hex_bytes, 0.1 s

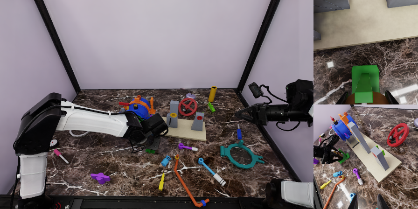R 311 417 429, -75 47 47, 65 38 66, 24. L -37 595 431, 15 87 48, 96 -1 -29, 47. Camera 634, -1 65 76, 100 2 0

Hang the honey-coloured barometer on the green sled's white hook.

800800800800800800BF4800800800800800800F81
